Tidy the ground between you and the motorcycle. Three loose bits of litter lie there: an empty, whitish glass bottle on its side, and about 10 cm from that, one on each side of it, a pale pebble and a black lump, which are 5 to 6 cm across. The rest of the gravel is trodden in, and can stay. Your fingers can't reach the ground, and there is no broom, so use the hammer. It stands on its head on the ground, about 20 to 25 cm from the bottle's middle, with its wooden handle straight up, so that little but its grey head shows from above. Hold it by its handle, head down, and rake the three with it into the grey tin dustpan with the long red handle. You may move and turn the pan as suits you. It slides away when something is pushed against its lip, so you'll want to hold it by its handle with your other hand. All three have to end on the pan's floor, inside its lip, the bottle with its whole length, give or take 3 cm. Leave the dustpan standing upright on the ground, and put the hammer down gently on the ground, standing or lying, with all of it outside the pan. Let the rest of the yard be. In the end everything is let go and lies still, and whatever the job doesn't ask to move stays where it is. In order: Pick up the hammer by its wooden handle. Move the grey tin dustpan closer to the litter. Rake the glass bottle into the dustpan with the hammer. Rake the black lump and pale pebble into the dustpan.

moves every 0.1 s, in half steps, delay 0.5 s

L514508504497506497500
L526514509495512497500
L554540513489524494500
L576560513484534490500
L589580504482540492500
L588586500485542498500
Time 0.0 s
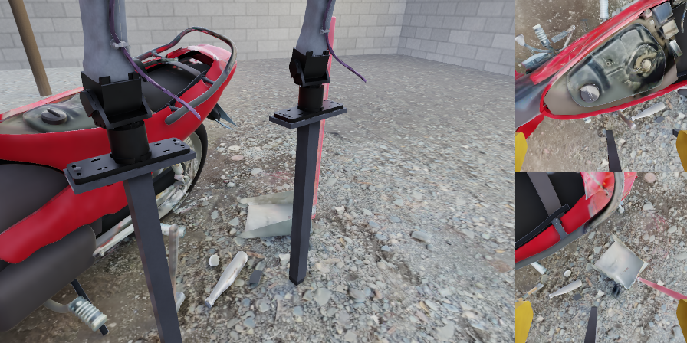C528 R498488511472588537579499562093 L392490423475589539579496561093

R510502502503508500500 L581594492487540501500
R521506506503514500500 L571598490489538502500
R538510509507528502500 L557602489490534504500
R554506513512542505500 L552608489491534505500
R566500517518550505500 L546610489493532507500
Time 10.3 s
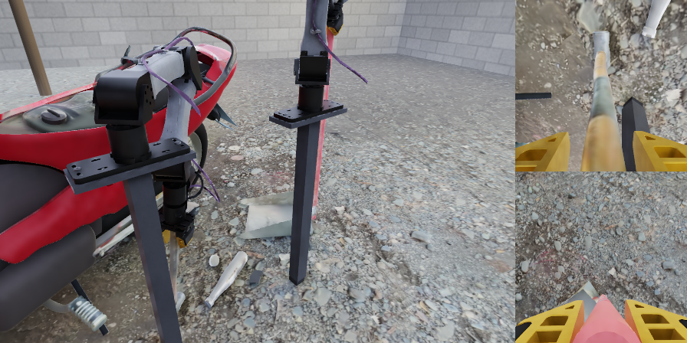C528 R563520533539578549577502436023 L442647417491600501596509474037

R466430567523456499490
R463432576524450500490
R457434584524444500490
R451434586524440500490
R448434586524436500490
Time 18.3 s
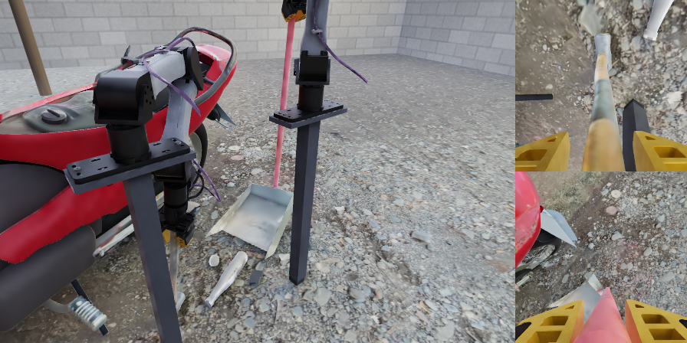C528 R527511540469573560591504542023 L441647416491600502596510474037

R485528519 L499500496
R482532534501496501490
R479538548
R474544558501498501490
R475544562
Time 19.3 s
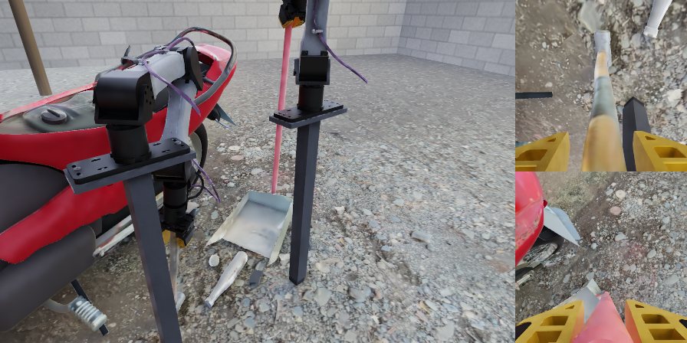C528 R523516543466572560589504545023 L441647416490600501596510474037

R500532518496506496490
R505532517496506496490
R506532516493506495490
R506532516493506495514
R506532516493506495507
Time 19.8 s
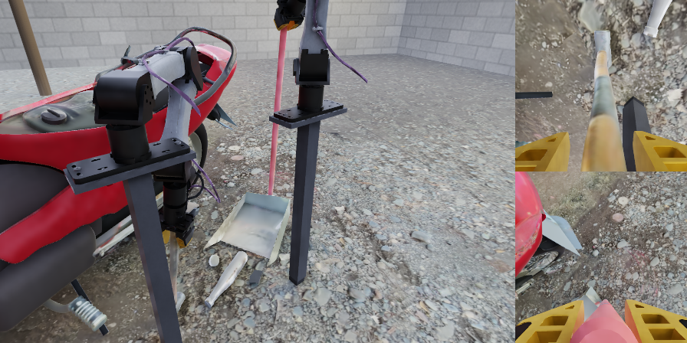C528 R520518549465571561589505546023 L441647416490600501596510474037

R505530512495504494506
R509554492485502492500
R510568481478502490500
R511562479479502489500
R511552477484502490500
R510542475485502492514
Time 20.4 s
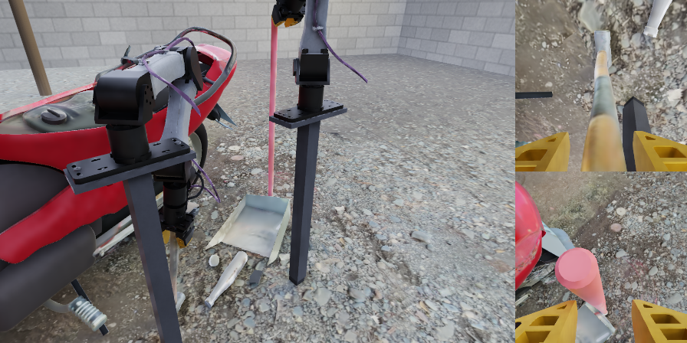C528 R519513553463565567589504545030 L441647416490600501596510474037

R509532476486500493514
R505518485490500495508
R502510490
R503504495
hold
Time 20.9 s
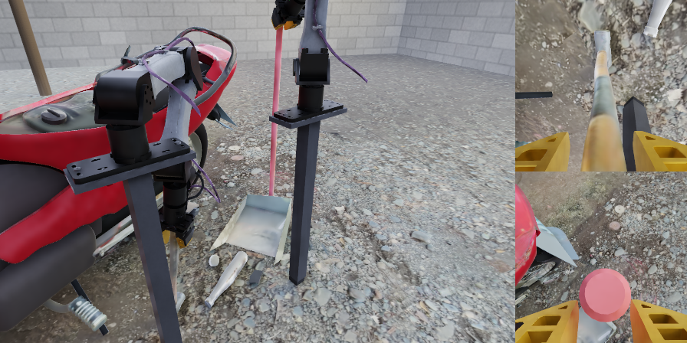C528 R520519553466569563590505544036 L441647416490600501596510474037

hold
hold
hold
R500496503
R500496503
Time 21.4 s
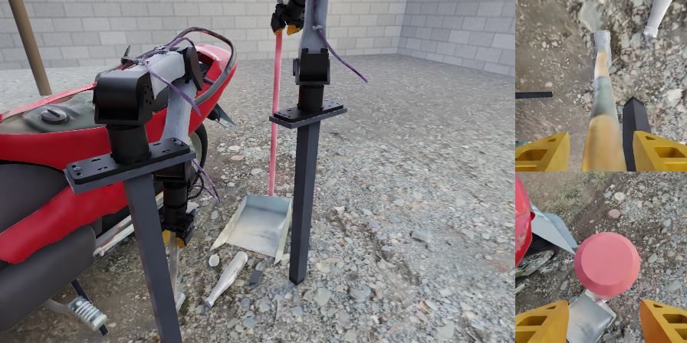C528 R520521551467573560590504544044 L441647416490600501596510474037

hold
R500496503
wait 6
R495496512503498500500 L501500501501500499463
R491494524 L501500501501500499463
R488492535503496500500 L500500500500500500479
R485482543504494502500 L501500501500500500479
R484478533506494500496 L500500500500500500478
R485480519506496500500
R486486505
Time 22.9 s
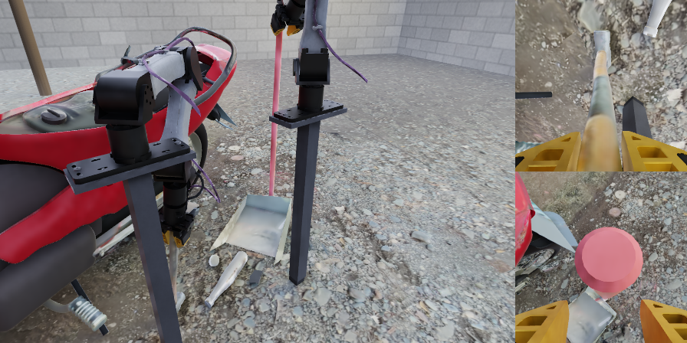C528 R520523551467574559590505544044 L441647416491600501596509474022

R488488505
R490488504
R490488504
R491488505 L494482502500504497490
R494488505 L489464502499508493490
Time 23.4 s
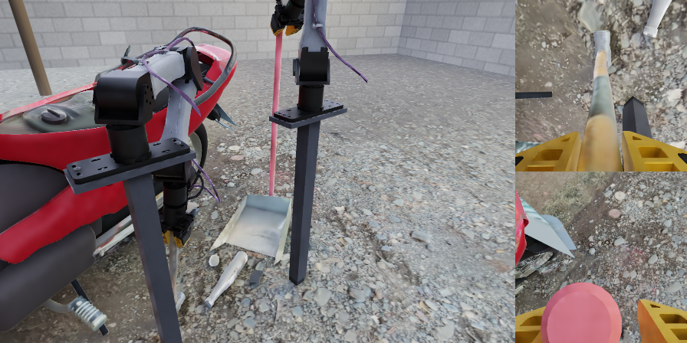C528 R520522556467574559590505544040 L441647416491600501596509474022

R498490504 L486446499498524491490
R500494503 L487430498496538490490
L496434498499560493490
L505450506502574493490
L512468513506582495490
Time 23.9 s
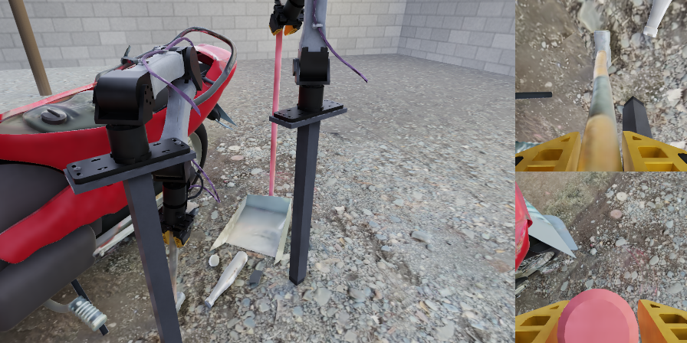C528 R519521556466573559589504545040 L440647416492600501596508474022

L516474518507586493490
L521476521507588493490
L524478518507590493490
L528480513505590493490
L531480505502588493490
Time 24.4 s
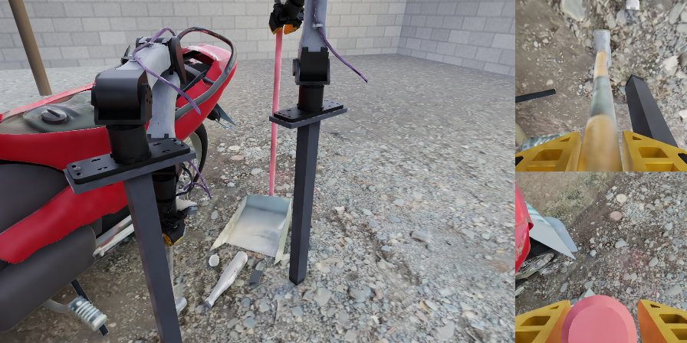C528 R518521557466573559589504545040 L439640409498600495584499446022

L531482499500584494490
L533482495499582496490
L533484492497578497490
L535486491497576497490
L533488489497576497490
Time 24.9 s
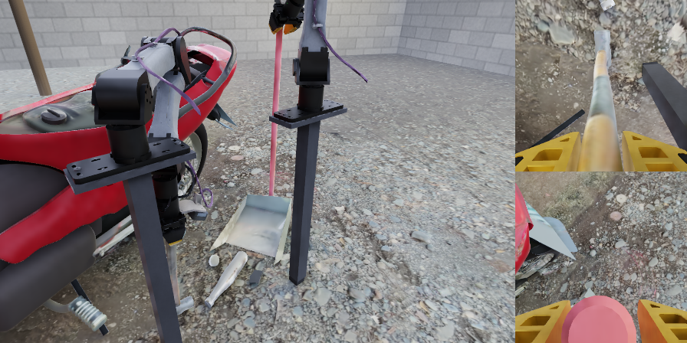C528 R518521557466573560589504545040 L442640411498600497547498412022

L533490489497574497490
L530496489497572497490
L530502489497572497490
L525516492499558496490
L519528497502546496490
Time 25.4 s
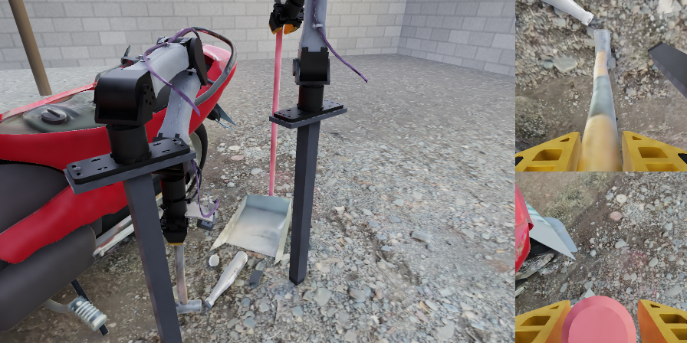C528 R518521557466573560589504545040 L447639411497600497500497400022

L514522504502528496490
L513508512504518496490
L513496518504512496490
L514494519507508496490
L514494519507506496490
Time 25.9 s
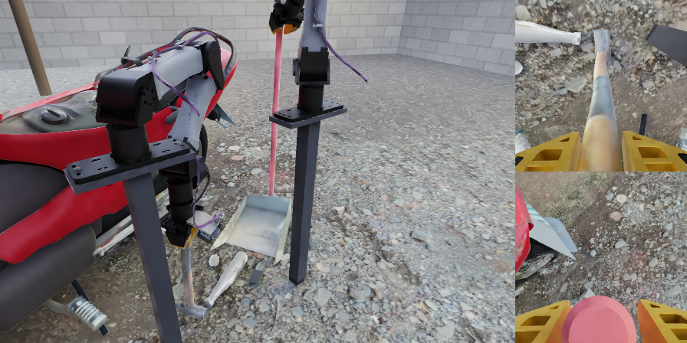C528 R518521557466573560589504545040 L451642408496600496462495408022

L512494516504504496490
L510494515504504496490
L508494512
L506494510
L506494510
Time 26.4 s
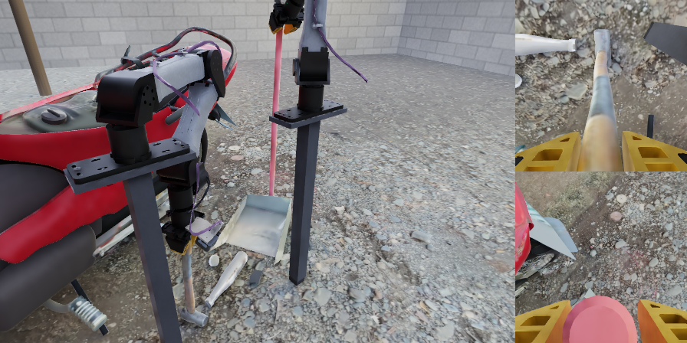C528 R518521557466573559589504545040 L451644408496600496456495410022

L506494510
L505494509
L504494507
L504496504
hold
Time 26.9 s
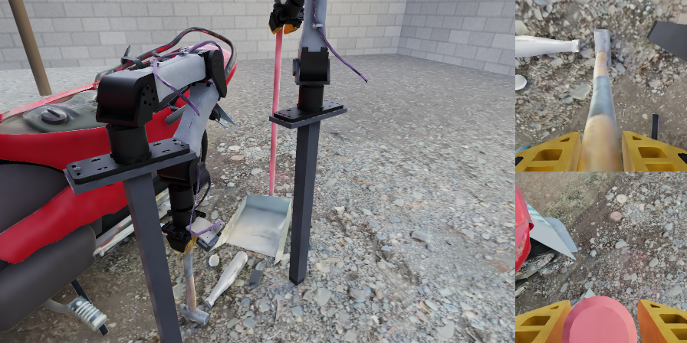C528 R518521557466573559589504545040 L452644409497600497455496411022

L498498494
L498498491
L496498493
L496498493
L498500494
L499500496
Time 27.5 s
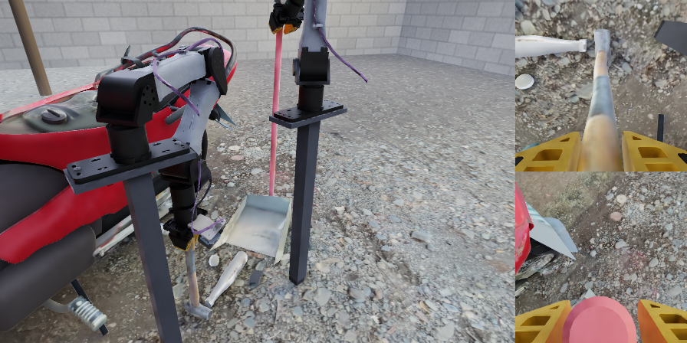C528 R518521557466573560589504545040 L453644411498600499454498411022

hold
hold
hold
R499500499500500500487
R497500497500500500487
R497500497500500500465 L524500545
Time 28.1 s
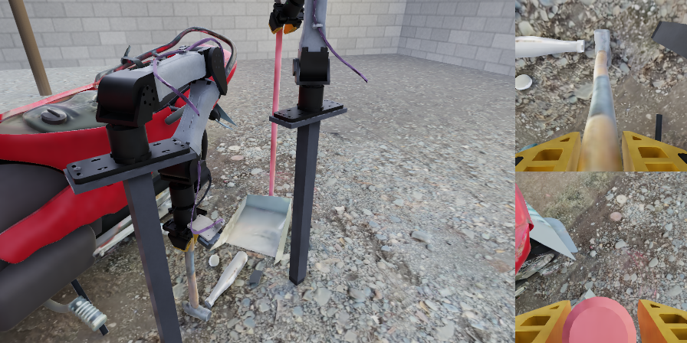C528 R518521557466573560589504545040 L453643410498600498454497411022

R497500497500500500472 L551498591
R497502497499500501477 L578498639499502501490
R499502496499500501477 L594498673
R499504493499500501477 L597494682506498498490
R498508491 L594488679509496498490
R498508491 L572482639510494496490
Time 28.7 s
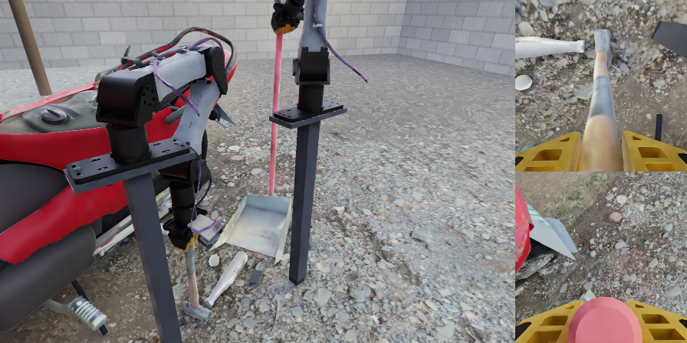C528 R518521557466573560589504546023 L454643412497600496453495412022

R498508491 L556476608514494495490
R498508491 L540474585516496494490
R498508491 L534474574514496495490
R498506491 L534474574514496495490
R499508493 L534474574514496495490
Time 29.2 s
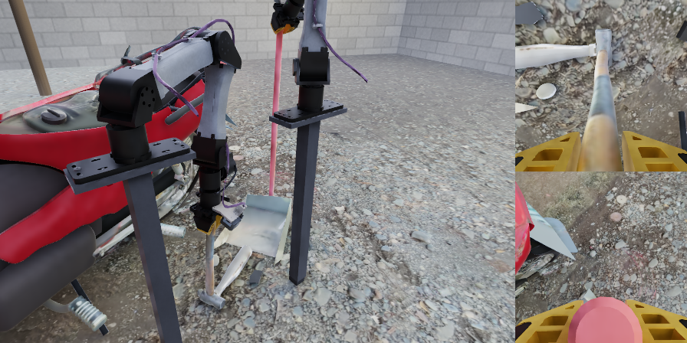C528 R518521557466573560589504546023 L466646432493599489451487414022

R499508493 L533476570514496495490
R499506493 L530480564516498494490
R499506493 L526486560517498493490
R499506493 L524492554517500493490
R499506493 L521494551517500493490
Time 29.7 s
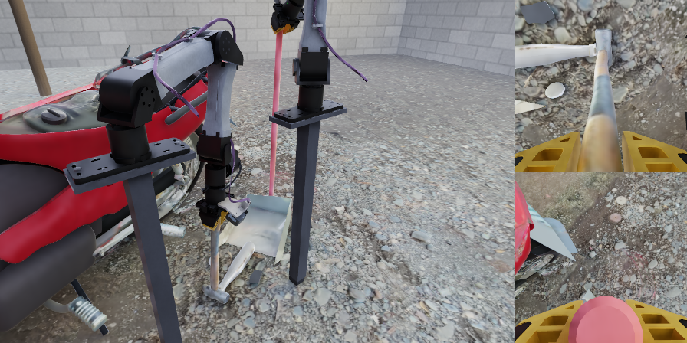C528 R518521557466572560589503546023 L468645434493599489452487413022

R499506493 L520496549517502493490
R499506493 L521496548517502493490
R499506493 L520496547517502493490
R499506493 L520496547517500493490
R499506493 L520496544516500491490
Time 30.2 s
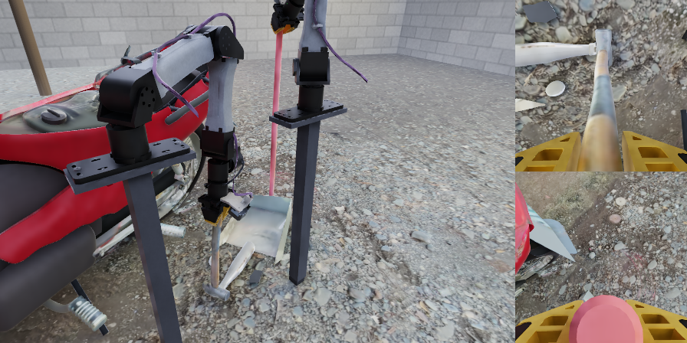C528 R518521557466572561589503546023 L469643436493599487453485413022

R499506493 L520496544516500491490
R499506493 L517498541515500492490
R499506493 L516498536515500492490
R499506493 L514500531513500494490
R498506494 L512500529512500495490
R498506494 L511500528512500495490
R499506496 L511500528512500495490
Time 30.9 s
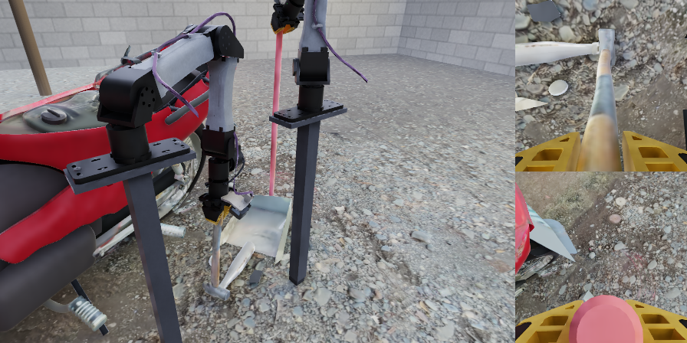C528 R518521557466572561589503546023 L469643438493599489453487413023

R499506496 L511500528512500495490
R499504496 L511500528512500495490
R499504496 L511500528512500495490
R499504496 L511500528512500495490
R499504496 L511500528512500495490
R499504496 L511500528512500495490
R499504496 L511500528512500495490
R499504496 L511500528512500495490
R499504496 L511500528512500495490
R500504497 L511500528512500495490
R500504497 L511500528512500495490
R499504499 L508502515512498495490
R499504499 L504504502512496495490
R500508506 L499506490512494495490
R502512514 L494506478512494495490
R508512533493500501490 L498506483509494495490
R514512555491500502490 L499508487507496496490
R519514576487500503490 L501508492506496498490
R523516589487502506490 L499508490506496498490
R528520592487506506490 L498508486
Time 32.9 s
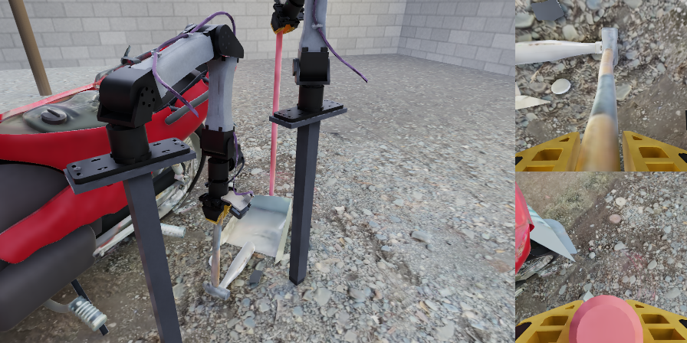C528 R518521556466572561589503546023 L469643437494599491454489412023

R529522587484508506490 L496508480
R528524577484510506490 L493508477
R528526568487512506490 L491508478
R525526550488512505490 L491508481
R520526541490510504490 L493508483
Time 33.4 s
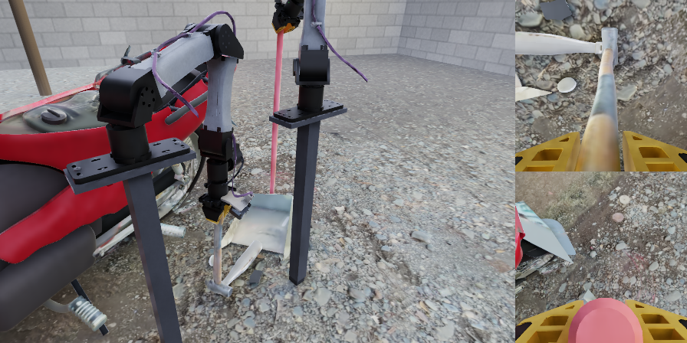C528 R520521567463574556586506550023 L470643438496600495454494411023

R517524531491510505490 L494508484
R514524525493510504490 L494508484
R513524521493510504490 L492508485
R513524521493510504490 L492508485
R513524521493510504490 L492508485
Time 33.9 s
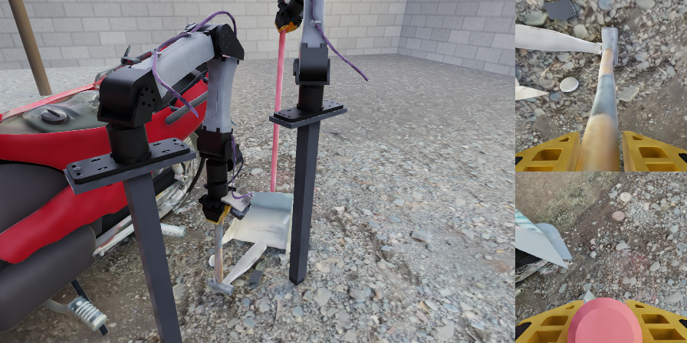C528 R522521576462576552586509549023 L470643438497600497456496410023

R513524521493510504490 L492508485
R510524518493508504490 L494506487
R508524512494508502490 L494506487
R502522506494506502490 L494506487
R500522503496504501490 L494506487
R500522503496504501490 L494506487
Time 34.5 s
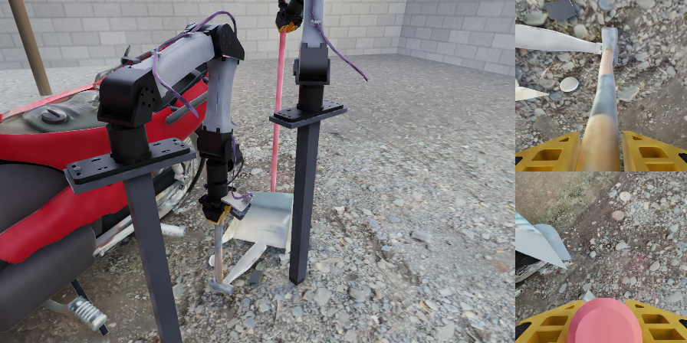C528 R523522578462577552587510549023 L470643438497600497456496410023

R500520500496504501490 L494506487
R501520499494502500490 L494506487
R501520499 L495504488
R500520497 L495502488
R500520497 L495502491
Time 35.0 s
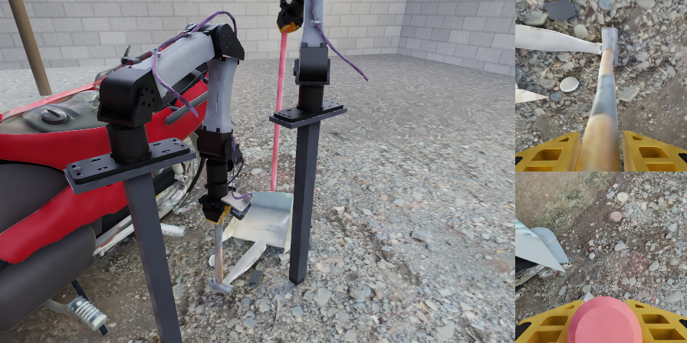C528 R524522580463576553588511547023 L470643438497600497456496410023

R502520496 L495502491
R502520496 L495500491
R502520496 L495500491
R502520496 L496500493
R502520496 L495500491
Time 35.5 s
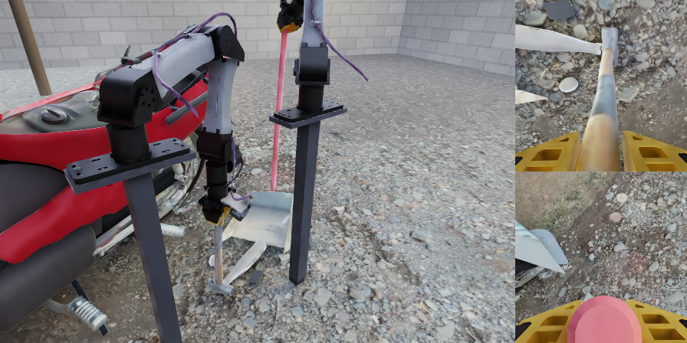C528 R524522580463576553588511546023 L470644437497600497456496410023

R499520496 L496500493
R499520496 L496500493
R500520494 L496500493
R502520496 L496500493
R502520496 L496500493
R502520496 L508500509
R502520496 L521502527496502501490
R500520494 L539502551497504500490
R500520494 L554502570500506500490
R500520494494500500490 L560500577504506496490
R500520494 L566498586510506494490
R500520494494500500490 L558494577513504491490
R500520494494500500490 L551492570516502488490
R500520494494500500490 L547488568519502488490
R499520493494500500490 L546486567519502488490
R499520493494500500490 L546486567519502488490
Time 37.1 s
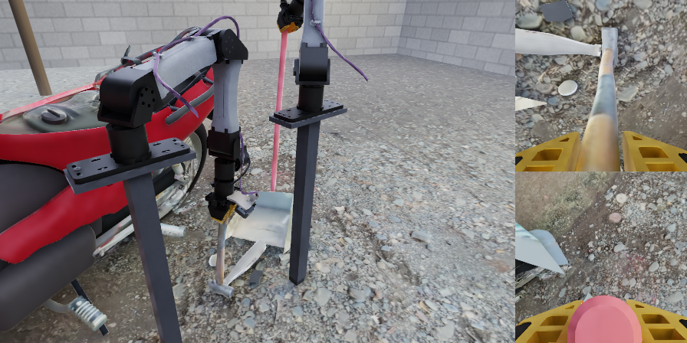C528 R524522580463576553588511546023 L473645442492599489454487412023

R499520493494500500490 L546486567519502488490
R500520494494500500490 L544486565519500486490
R500520494494500500490 L542486562519500486490
R500520494494500500490 L542486562519500486490
R499520493494500500490 L540486563519500486490
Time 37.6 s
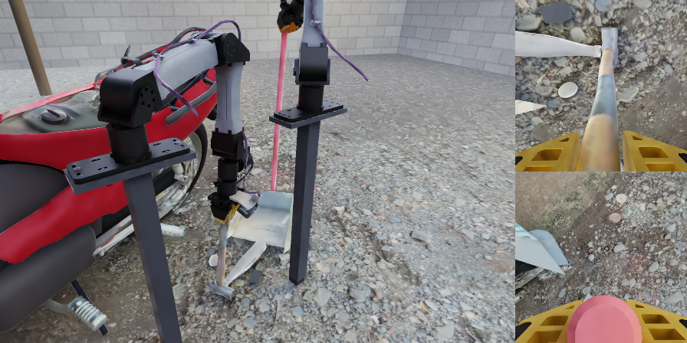C528 R524522580463576553588511546023 L474646442491599488453485413023

R500520494494500500490 L539486562519500486490
R500520494494500500490 L540486561519500486490
R500520494494500500490 L540486561519500486490
R499520493494500500490 L540486561519500486490
R499520493494500500490 L540486561519500486490
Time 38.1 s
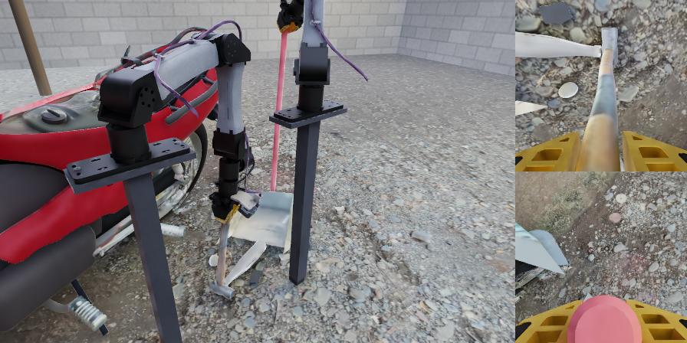C528 R524522580463576553588511546023 L474646443490599488453485413023

R500520494494500500490 L539486562519500486490
R500520494494500500490 L539486562519500486490
R500520494494500500490 L540486561519500486490
R499520493494500500490 L500500500500500500490
R500520494494500500490
R500520494494500500490
R500520494494500500490
R499520493494500500490
R499520493494500500490
R499520493494500500490
R500520494494500500490
R502520493494500500490
R502520493494500500490 L488492489
R499520493494500500490 L473482476503502497490
R499520493494500500490 L456478456503504495490
R499520493494500500490 L443470441503506495490
R499520493494500500490 L435468432500506497490
R499520493494500500490 L428474422496508501490
R499520493494500500490 L429480416493510504490
R501520492494498500490 L429486408490510506490
R501520492494498500490 L440488414485508508490
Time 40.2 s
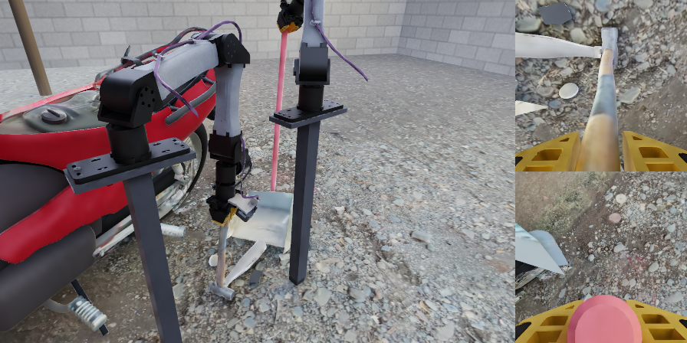C528 R524522581463576554588511546023 L472647439494600493452491413023

R499520490494498500490 L449490425482506510490
R498520491494498500490 L456492426479504513490
R498520491494498500490 L458492425478502511490
R498520491493498498490 L458492425478502511490
R498520491493498498490 L458492425478502511490
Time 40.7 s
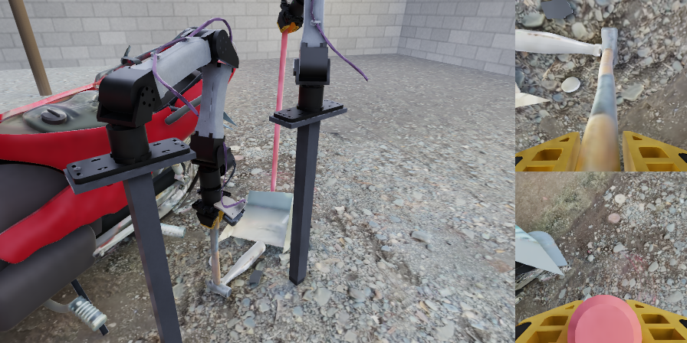C528 R525522581463576554589511545023 L466645435500600502449502414023

R498520491494498500490 L460494431478502511490
R499520490494498500490 L466494434478500511490
R496520490493496498490 L473496439478500511490
R496520490493496498490 L479496449481500509490
R496520490493496498490 L483498459484500509490
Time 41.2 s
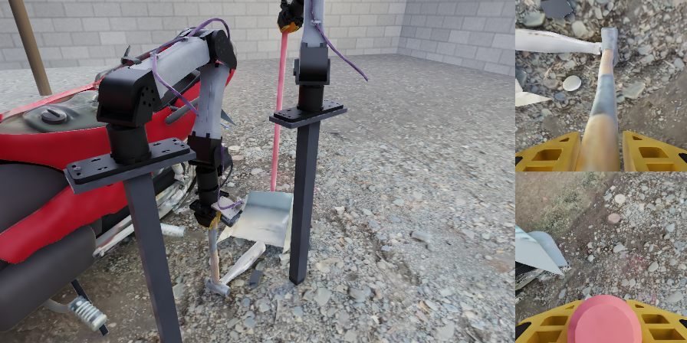C528 R525522581463576554589511545023 L465645435500600503448503415023

R496520490493496498490 L485498465485500508490
R496520490493496498490 L488498471487500506490
R496520490493496498490 L490500477490500504490
R496520490493496498490 L494500481493500504490
R496520490493496498490 L495500486494500502490
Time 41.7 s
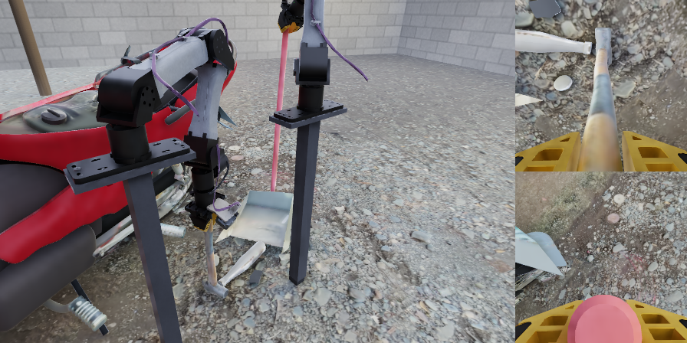C528 R525522581464576554589511544023 L462644431498600500448499415022

R496520490493496498490 L497500487
R496520490493496498490 L496500490
R496520490493496498490 L498502491
R496520490493496498490 L496500493
R496520490493496498490 L498500494
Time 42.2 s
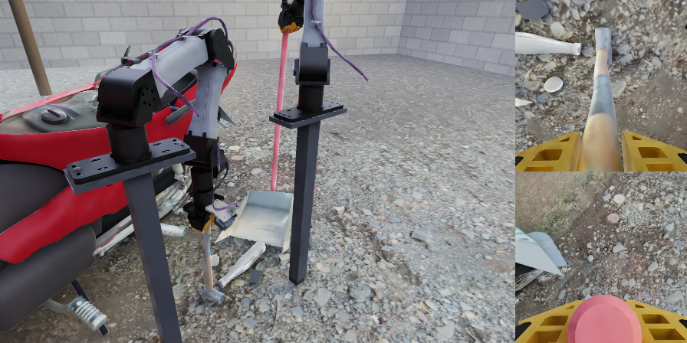C528 R525522581464576554589511544023 L461644429496600496448495415022

R496520490493496498490 L498502494
R496520490493496498490 L499502496
R496520490493496498490
R496520490493496498490
R495516483496496498490 L489502496500502500490
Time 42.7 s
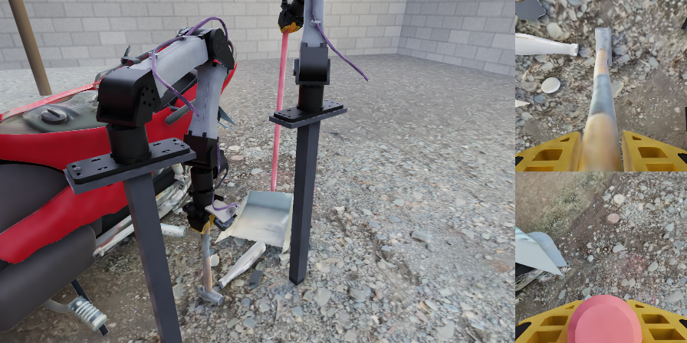C528 R526522581464576554589511544023 L461644428496600495448494415022

R493514477496496498490 L479502497500506500490
R490510461497494497490 L469502495500510500490
R486506445500492497490 L462502496501512499490
R482504431503492495490 L465504499503514497490
R478502424505490493490 L467506502506514498490
R476500422505488493490 L481506506506512498490
R473500425505488493490 L492508509507510496490
R472500429503486492490 L499508508506508498490
R476498433503486492490 L502508506506506498490
R480500441503488492490 L503508503504504496490
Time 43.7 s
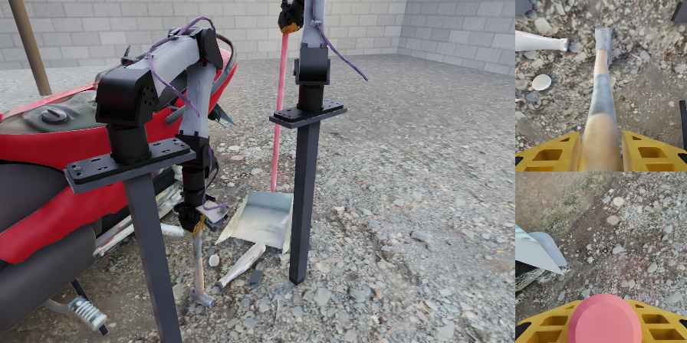C528 R525521575464573557589510544023 L454643426495600493445492417022

R484498445502488493490 L501508501
R487500455502490493490 L501508499
R489500464500490494490 L500508497
R489500470499490493490 L500508494
R489500472499490493490 L499508490
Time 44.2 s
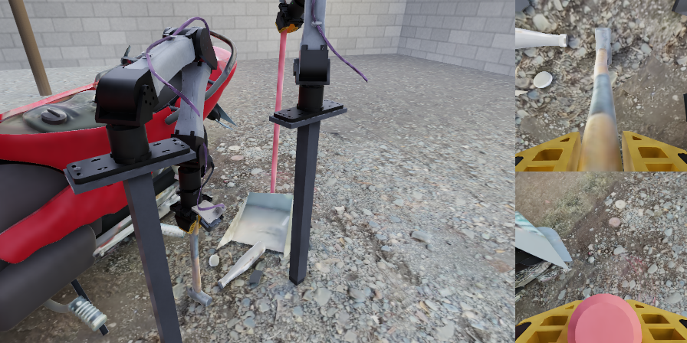C528 R522521566463571560588506546023 L453643427495600495442493419022

R490498474499490493514 L498506486
R492496473499490493507 L498504486
R494496476499492493515 L499502487
R504464507518492487507 L501500492
R506448524529490485506
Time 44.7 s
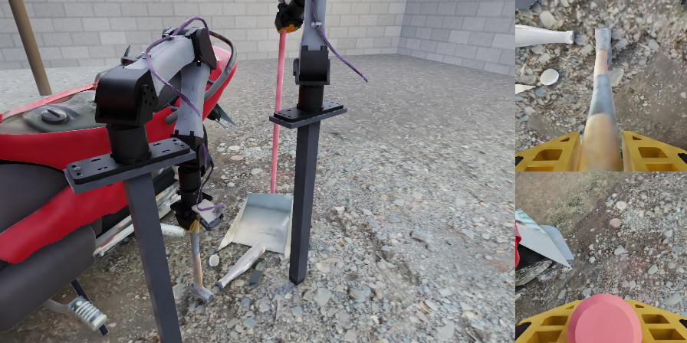C528 R522521564463571560588506547023 L453643430496600499441496419022

R507442532535488485500
R506440537538488482500
R506440537538488482500
R506442537536488484500
R506444534535490485500
